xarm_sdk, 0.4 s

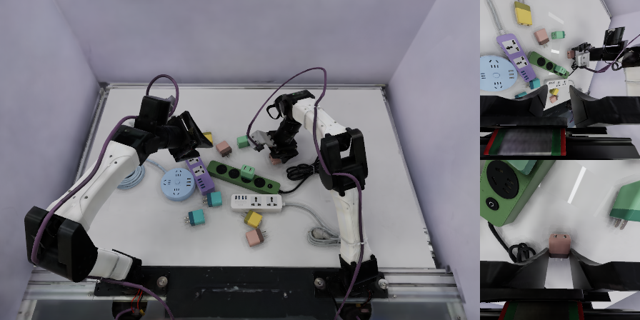R 414 -131 26, -17 33 -93, 91 41 -2, 42. L 325 112 205, 52 -49 -70, 16 -75 64, 51. Camera -162 -4 934, 52 1 -85, 1 -100 -1
right.set_servo_cartesian([414.2, -130.6, 26.1, -178.5, -21.8, 113.9])
right.set_gripper_position(410)
left.set_servo_cartesian([325.0, 112.0, 205.0, 137.4, -18.1, 28.2])
left.set_gripper_position(505)

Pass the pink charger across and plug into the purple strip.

right.set_servo_cartesian([412.8, -116.4, 92.3, -179.5, -25.1, 114.1])
right.set_gripper_position(0)
left.set_servo_cartesian([334.2, 106.5, 184.5, 134.5, -16.7, 34.3])
left.set_gripper_position(497)
